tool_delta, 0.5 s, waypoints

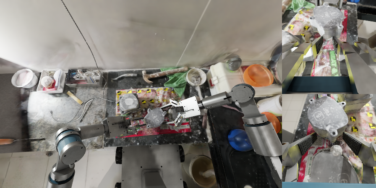R 121 645 101, -61 79 -9, -12 1 99, 77. L 6 640 68, 69 69 20, 27 0 -96, 29. Camera 683, 0 94 34, 100 0 0

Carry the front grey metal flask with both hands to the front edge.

R516498487500505501498 L516501490500503501499
